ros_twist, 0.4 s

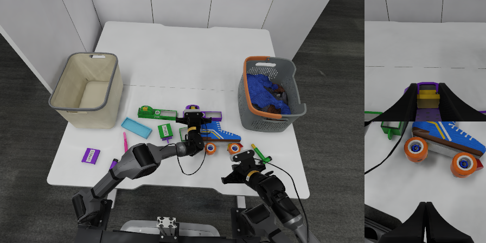R 169 -237 190, 53 22 -82, 38 -93 0, 0. L 470 -72 130, 98 5 -20, 5 -100 0, 21. Camera -98 -29 973, 51 1 -86, 5 -100 2

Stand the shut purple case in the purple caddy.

right_twist: {linear: {x: 0.000, y: 0.000, z: 0.000}, angular: {x: 0.00, y: 0.00, z: 0.00}}
right_gripper: {position: 0.000}
left_twist: {linear: {x: 0.004, y: 0.003, z: -0.048}, angular: {x: 0.01, y: -0.01, z: 0.02}}
left_gripper: {position: 0.010}
